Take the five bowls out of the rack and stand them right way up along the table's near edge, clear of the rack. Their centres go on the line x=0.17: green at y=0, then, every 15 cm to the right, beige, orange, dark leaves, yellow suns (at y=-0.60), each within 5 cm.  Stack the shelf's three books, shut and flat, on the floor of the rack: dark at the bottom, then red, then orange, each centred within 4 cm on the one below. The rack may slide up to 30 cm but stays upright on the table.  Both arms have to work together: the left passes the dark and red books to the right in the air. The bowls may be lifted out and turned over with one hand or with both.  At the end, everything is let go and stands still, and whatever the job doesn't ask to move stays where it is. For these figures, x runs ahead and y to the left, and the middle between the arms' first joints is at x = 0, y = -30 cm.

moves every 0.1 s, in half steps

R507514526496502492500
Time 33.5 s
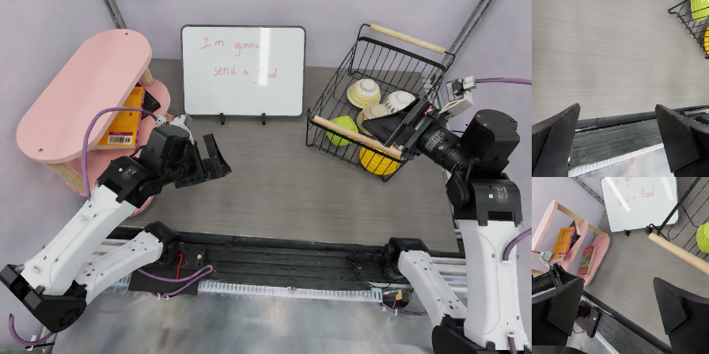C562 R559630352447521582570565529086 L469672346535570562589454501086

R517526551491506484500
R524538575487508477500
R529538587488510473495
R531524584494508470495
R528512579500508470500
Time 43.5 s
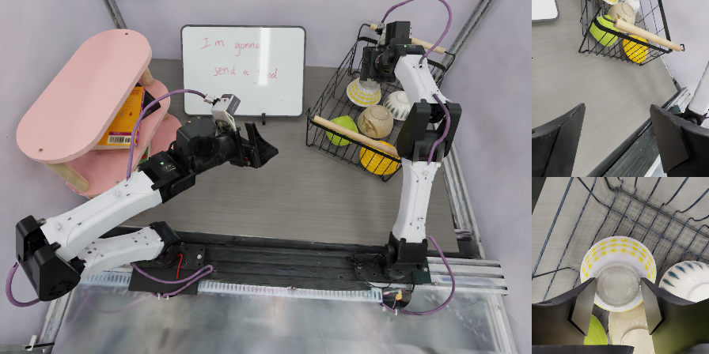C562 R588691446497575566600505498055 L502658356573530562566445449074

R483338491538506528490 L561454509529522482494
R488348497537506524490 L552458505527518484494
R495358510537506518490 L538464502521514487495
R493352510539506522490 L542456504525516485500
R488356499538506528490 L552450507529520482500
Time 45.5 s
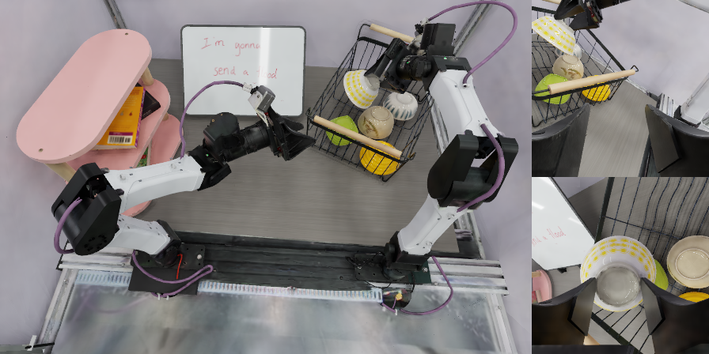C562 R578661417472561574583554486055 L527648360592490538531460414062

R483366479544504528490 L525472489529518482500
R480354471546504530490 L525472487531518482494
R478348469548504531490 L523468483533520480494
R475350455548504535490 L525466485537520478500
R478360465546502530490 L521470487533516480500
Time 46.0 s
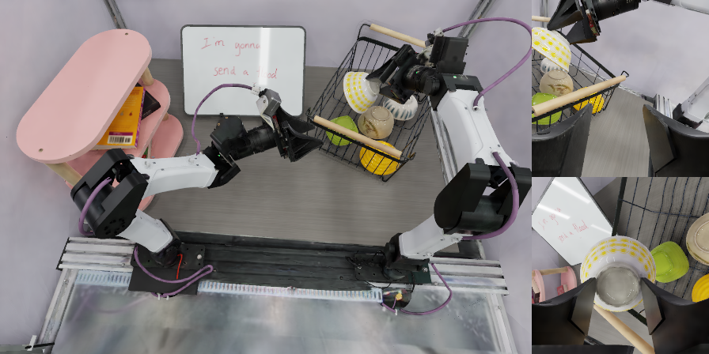C562 R575654405467553578572567484055 L533648359594480526519468407057

R478358463548502531490 L521468487533516480500
R476362459548504533490 L519458485537518476500
R475370445544504538490 L523456487541520474500
R480376461542502530490 L519456489535516476500
R478374457544502532490 L512448491529510480500
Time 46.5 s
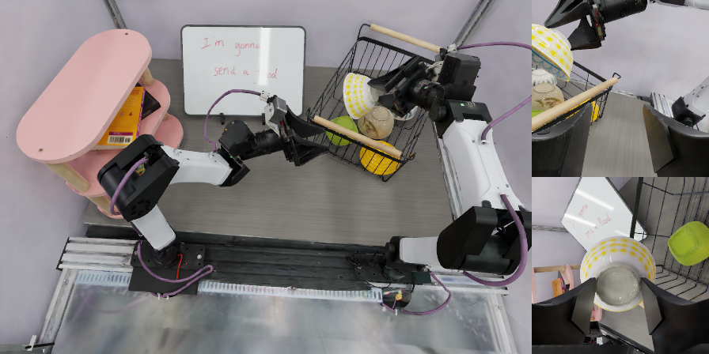C562 R572648393463544582560579484055 L537651358595472514508477403057

R477384453544504536490 L501442490523504483500
R475400439540504538490 L498444494519502485500
R474410431538504542490 L498452498515500487500
R474414435540504542490 L498456500515500489500
R475426439538502542490 L498462500511500489500
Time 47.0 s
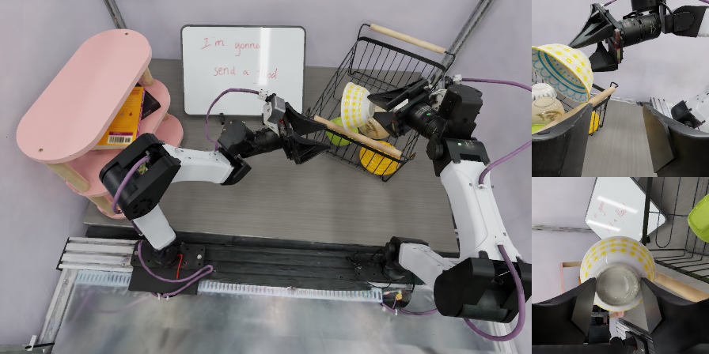C562 R568646380461533586542589485055 L538647357594467510504484401057

R482424463536502532490 L498476500508500494500
R483422475535500526490 L498490498
R485422481535500522490
R485430479533498522490
R487432479533498520490
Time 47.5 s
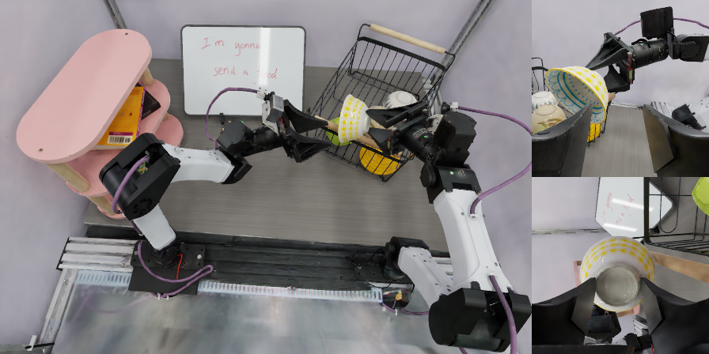C562 R566651371460527587526595482055 L538643356593463508504488401057

R487426483535498516490
R487422487535498514490
R487420489535498512490
R487420491535498510490
R487424491535498510490
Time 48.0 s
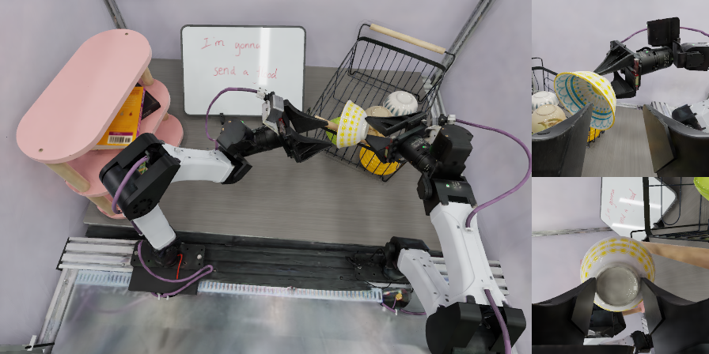C562 R565653368459524588519597482055 L538643356593463508504488401057

R487426491533498508490
R490424497534498508490
R492418500534498504490
R494418504534498504490
R494416504534498502490
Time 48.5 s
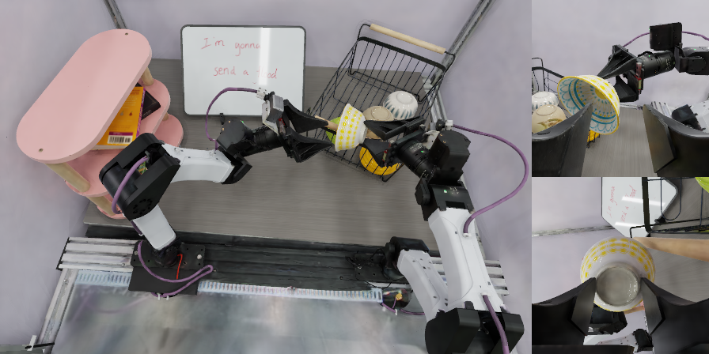C562 R564655366458523588516597482055 L538643356593463508504488401057

R494416504534498502490
R494416504534498502490
R494420504534498500490
R496426504530498500490
R498436504526498499490
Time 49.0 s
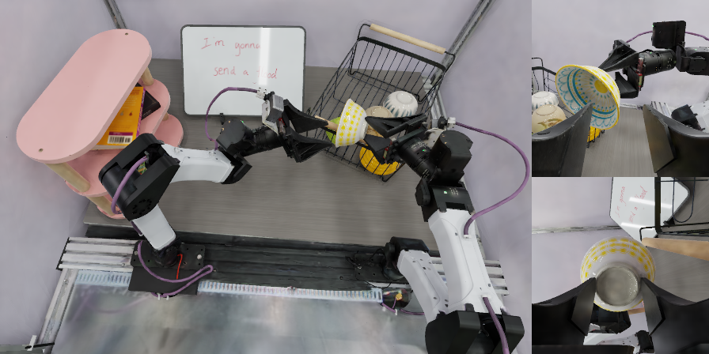C562 R564650367458517589514598488055 L538643356593464508504487401057

R498446504522500499490
R498458502516500499490
R500476502510500499490
R502492502
hold
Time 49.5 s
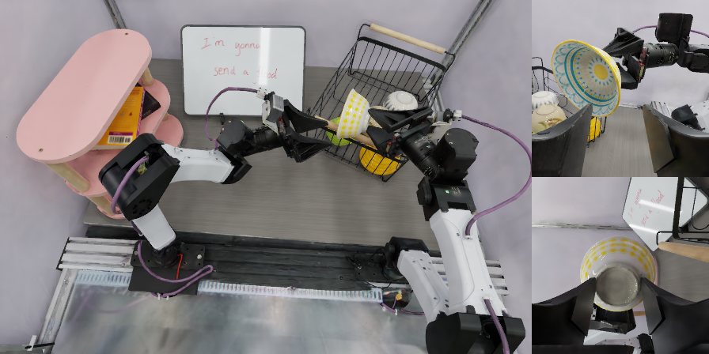C562 R563643367457509590515599497055 L538643356593464508504487401057

R502506502
R502506502
R502506502
R502506502
R502506500
R502506500
R500506500
R500506500
R500506500
R500506500
R500506500 L516498501
R500504500 L532494504502504500500
R502506500 L542492506
R500504500 L548492507502506500500
L548510505498506504500
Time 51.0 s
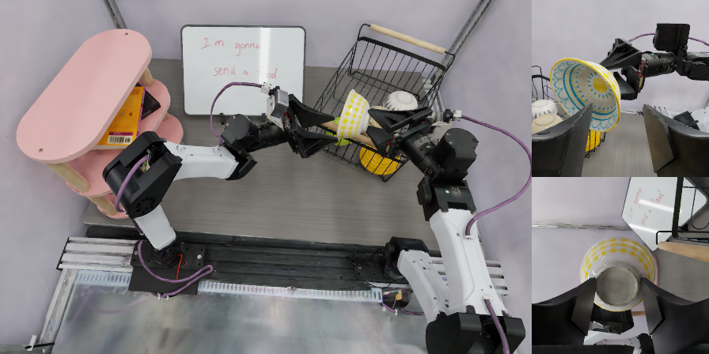C562 R563644367457509590515599497055 L541639357592461506502489401057

L538520506496504506500
L534520506498502506500
L532518504
L534514504500502504500
L536514506
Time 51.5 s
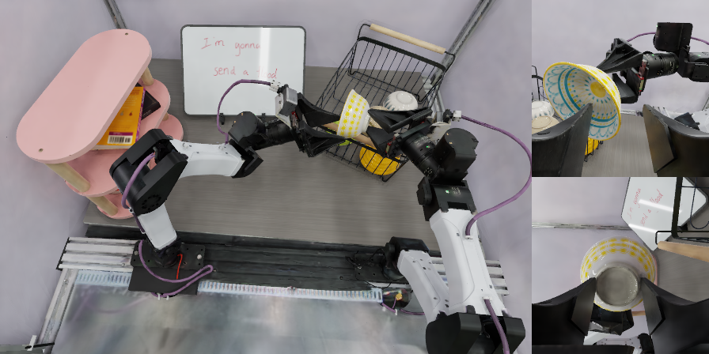C562 R563644367457510590515599496055 L545639357592462505500489401057

L534516506
L530516506498502504500
L524518505
L520518505
L518518505
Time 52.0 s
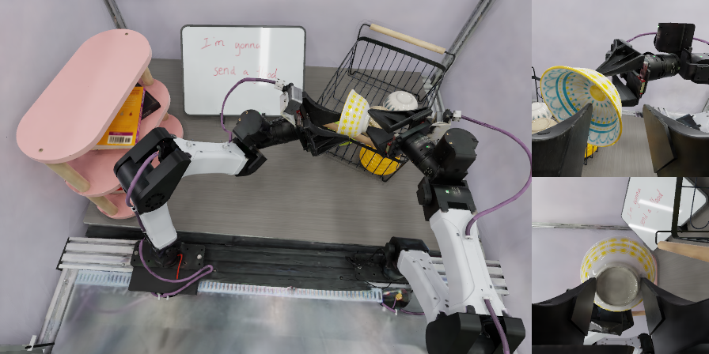C562 R563644367457510590515599496055 L547639357593462504500489401057

L518518503
L518516503
L514516503
L508510502
hold
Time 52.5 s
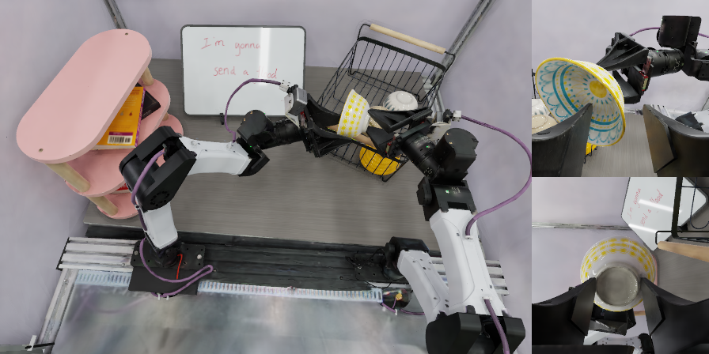C562 R563644367457510590515599496055 L549642358593464504499488401057

hold
hold
hold
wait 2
L500500500500500498460
L500500500500500498460
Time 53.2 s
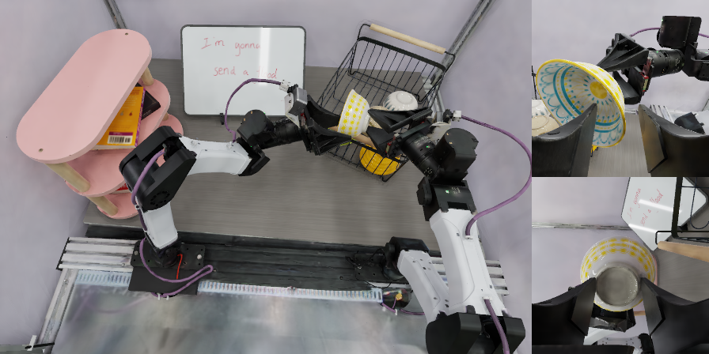C562 R563644367457510590515599496055 L549641358593464504500488401032

L500498500500500498460
L500498498502500498481
L498496498502500498487
L496496504502498498494
L496496504502498498495
L496496504502498498495
L496496504
L496496504
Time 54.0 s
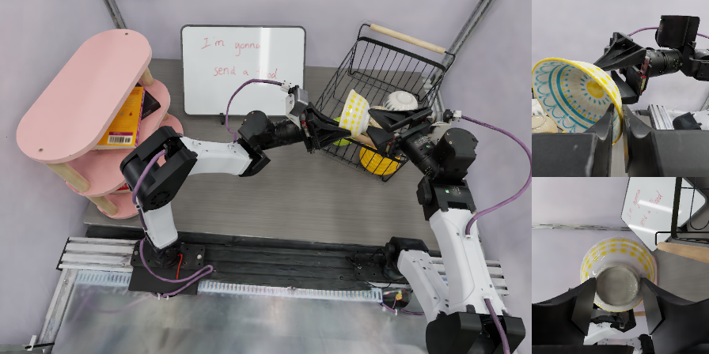C562 R563644367458510590515599496055 L550642357593464503499487401006

R498500498500498500514 L498496502
R498500498500500500514
R500502498500500500513
L498496500
R502506502 L496490498
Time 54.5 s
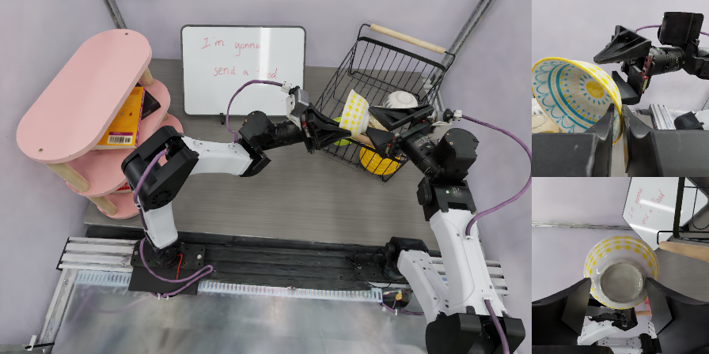C562 R563643367457509590515599497068 L550643358593465504499487401005

R502506502 L496490498
R502506502 L496492498
R530508502496502494500 L487502491512504505495
R558508503491502490500 L477514483523510513495
R562520527485504479500 L486522467531514518495
R543534548478502469500 L497528450535518524495
R511552553474494469500 L507520442533518524495
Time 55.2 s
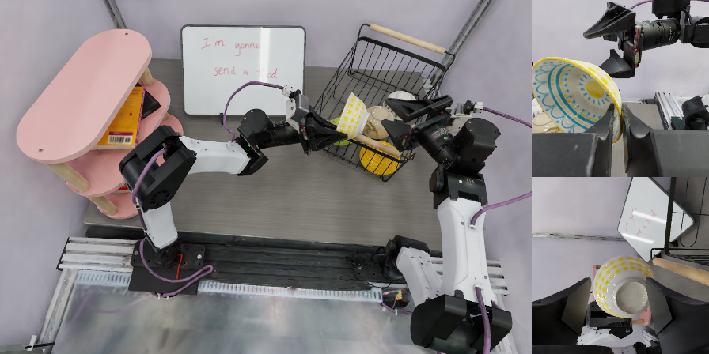C562 R573641372463514592522597494068 L549646357596471498498499400005

R509566562470498466500 L510520435535520524495
R520566565470504462500 L516520429535524526495
R523554559476506463500 L514516435533522524495
R534552564476508459500 L513516441533522524495
R542560564474508459500 L511512445535522522495
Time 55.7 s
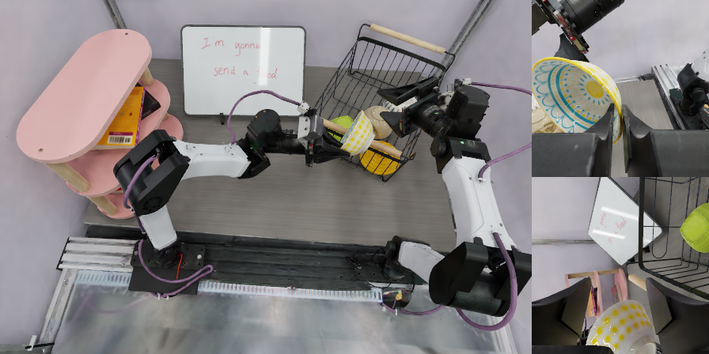C562 R576649386466533588538590480068 L552654349598488486488515402005

R541560560472508461500 L507506448535522518495
R547560557472508459500 L503508450535524518495
R553562553472508459500 L499512450535524520495
R557558551472506459500 L495512452535524520495
R563560551470506460500 L491514452535526520495
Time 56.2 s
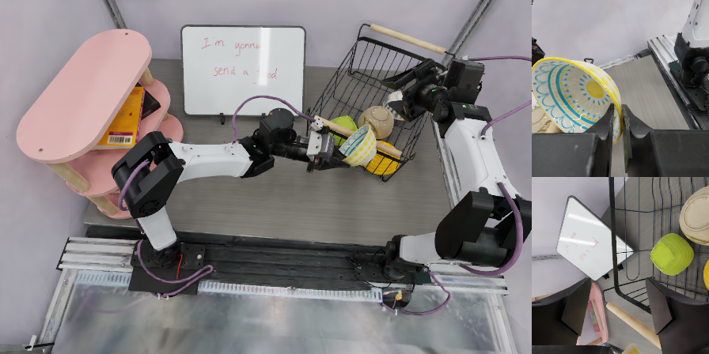C562 R584655400478549584554578468068 L554661345598505479478530407005

R567562548470506460500 L487518455533528520495
R571562546468506460500 L484520457533528520495
R573566544468506458500 L484524457533530520495
R574568542468508456500 L485528455533530522495
R570566534470508460500 L488522457529530520495
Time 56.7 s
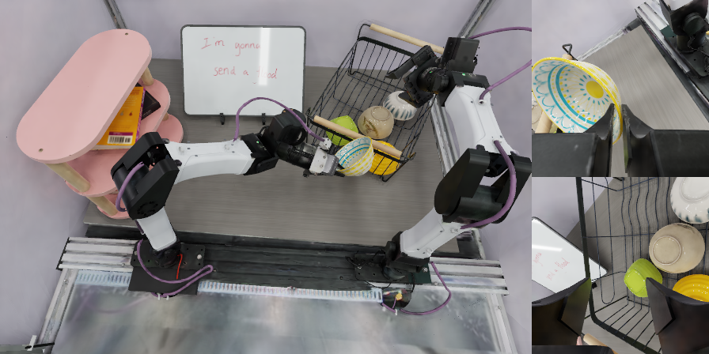C562 R594662413492562578567561458068 L552670342593525473464542417005

R570568532468510458500 L496526458529532520495
R568568534468510456500 L500536464529532522495
R560562529470508458500 L502540468525528523495
R560566529470510456500 L508558467526528527495
R556570527467508454500 L510568467524528531495
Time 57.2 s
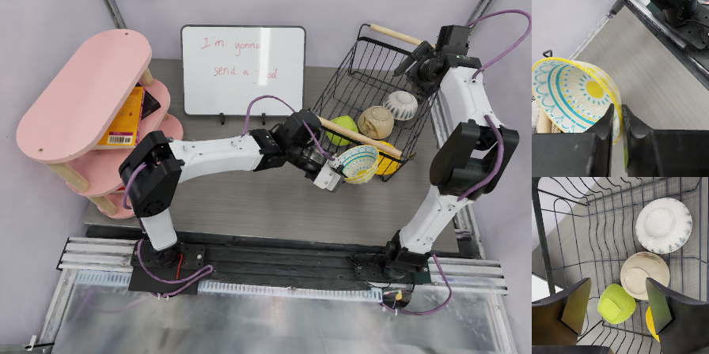C562 R605671423510571570576540448068 L554675340586541468450553432005

R545560524472508458500 L512556469520526527495
R549564525470508458500 L516552469522528527495
R553568523468510456500 L516550469524528527495
R551558523470508458500 L518542471519528525495
R545574514466506468500 L518546469519528525495
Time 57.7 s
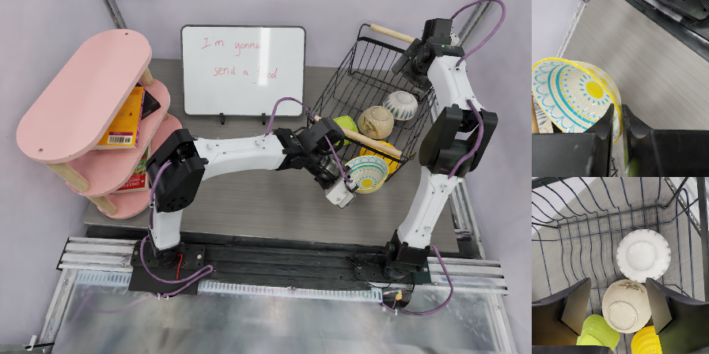C562 R613679434528573563580519442068 L559683339575558468435556448005

R540588502461504476500 L516548469517526525495
R540596500457504484500 L518548471518526527495
R531578488463504488500 L526554469522530529495
R523558473469502490500 L532558468526532533495
R512534459475502491500 L534566468530534536495
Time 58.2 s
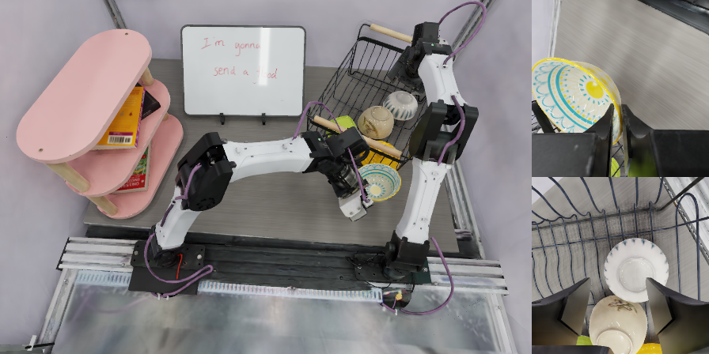C562 R617691439532578553580508440068 L567691338564571471424555466005

R510514465481502491500 L528568466528534539495
R510510469484502493500 L508556469520528533495
R510510471486502493500 L490554472512520529495
R511508477488500493500 L479548477505514524495
R505504486492500494500 L485540479501512520495
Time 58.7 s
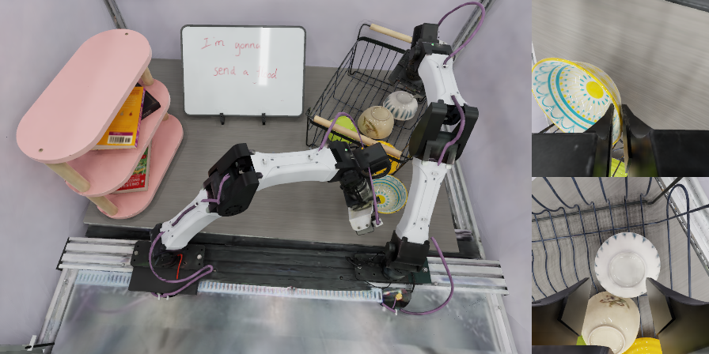C562 R618692436535581548580501440068 L573701337549584478413547486005

R504502492 L493536476499510514495
L494532472497510512495
L492528468495510512495
R498498504 L494524468495510510495
R498500504 L494524470495510510495
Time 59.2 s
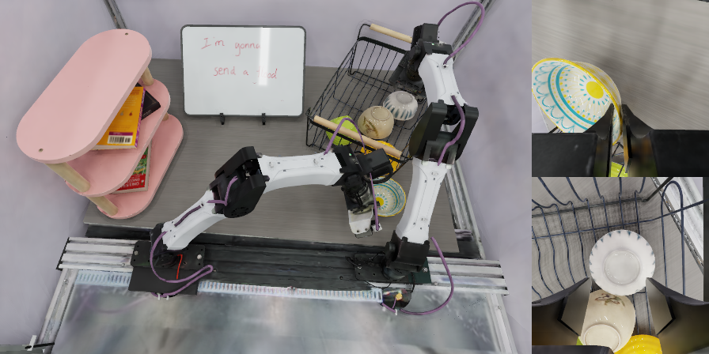C562 R618692434536581546580499440068 L574706338545587480411545491005

L492524470495508510495
L492520470493508510495
L492514470492506508495
L492508470490506509495
L490504470490506509495
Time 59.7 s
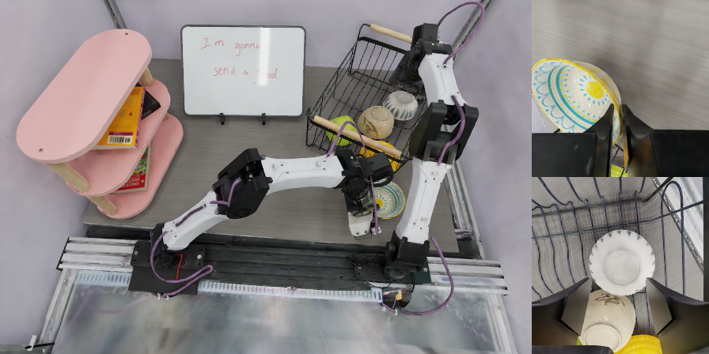C562 R618692434536581546580499440068 L575708338544588481410544493005

L490504470488506509495
L488506471488506509495
L486510471488504509495
L487510475490504507495
L491506480492502504495
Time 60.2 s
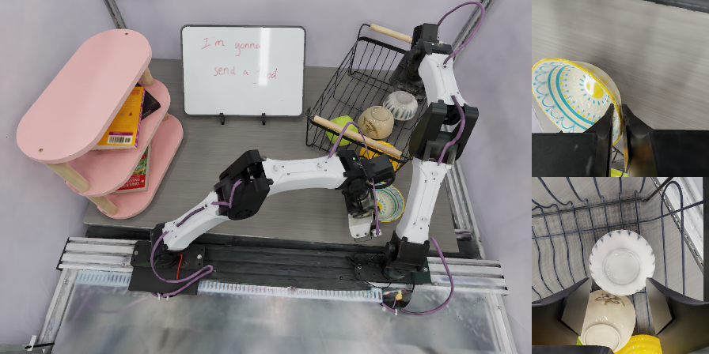C562 R618692434536581546580499440068 L574709335541589478409541493005

L495504490494502502495
L498502496
hold
hold
L502496506
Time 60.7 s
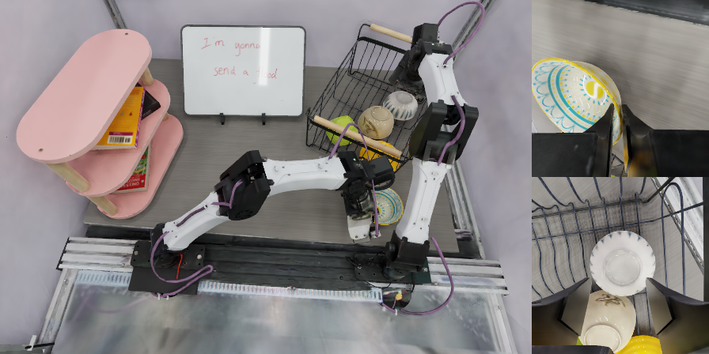C562 R618692435536581547580499440068 L573710333539589476408539493005

L502496506
L502496506
L502496506
L502496506
L502496504
L502496504
L502498502
L502498504
R502516500 L502504504
R506526500 L502510502
R506534500 L504516502502500502495
R504532496 L502516500
R506526498 L500520500
R508522498 L498520502
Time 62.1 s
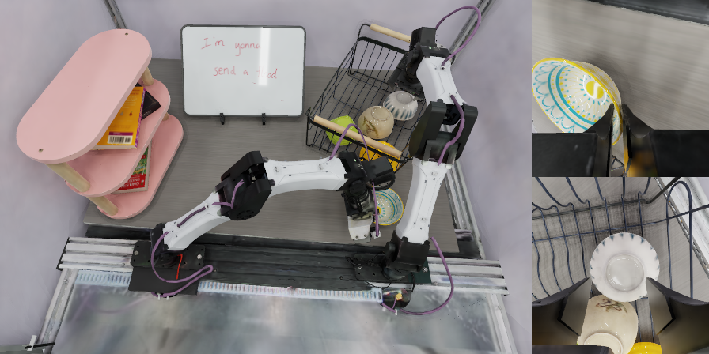C562 R618695436536580548580500440068 L574710333540589476408539493005

R510528495 L498520504
R510530493 L498522504
R512528493 L498524504502498504495
R512526493 L496526502502498506495
R512524491 L494526502502498506495
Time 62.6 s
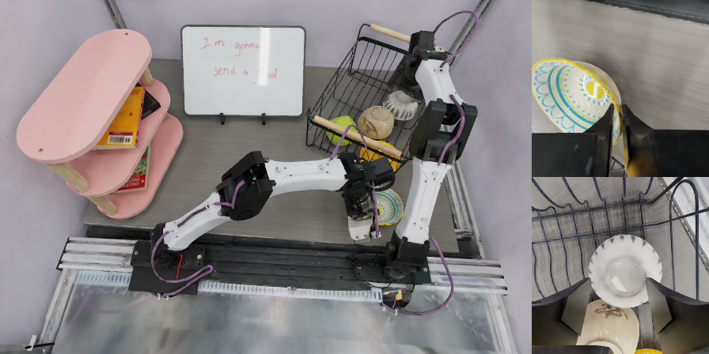C562 R619698436536580549580501440068 L574712334539589476408539493005

R510520491 L494520502
R507520488 L496512504
R507520486494500500500 L496510504
R507520486494500500500 L496510504
R507520486494500502500 L496510504
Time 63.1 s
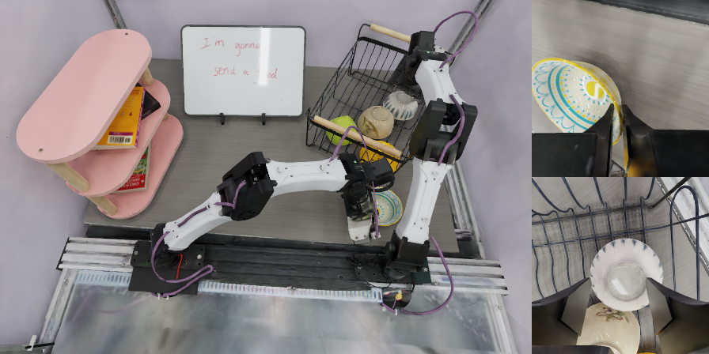C562 R619698437536579550580501440068 L574713334539589476408539493005

R505520484492500502500 L496510502
R505520482492500502500 L496510500
R503520480490500503500 L496510498
R503520480490500503500 L496510496
R503520480490502503500 L496508496
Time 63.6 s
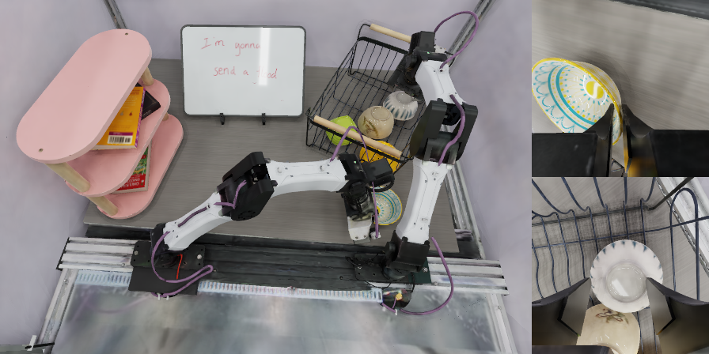C562 R620698438536578551580501440068 L574713335539589478408539493005

R503518482490502503500 L496506496
R503518482490502503500 L498506496
R503518482490502503500 L498506496
R501518482490502503500 L496506496
R501518482490502501500 L496504496
R501518482490502501500 L496506496
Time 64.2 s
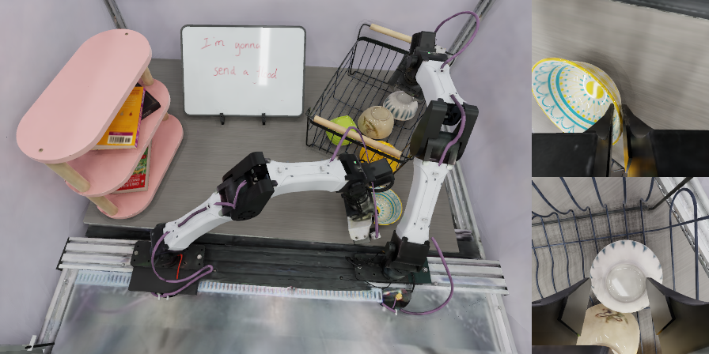C562 R620698438536578551580502440068 L574713335539589478408539493005

R501518482490502501500 L496504496
R501518482490500503500 L496504496
R501518482490500503500 L496504496
R501518482490500503500 L496504496
R501518482490502501500 L496504496
R499518484490502501500 L496504496
R499518484490502501500 L496504496
R503504482490502501500 L496504496
R505490482492502500500 L496504496
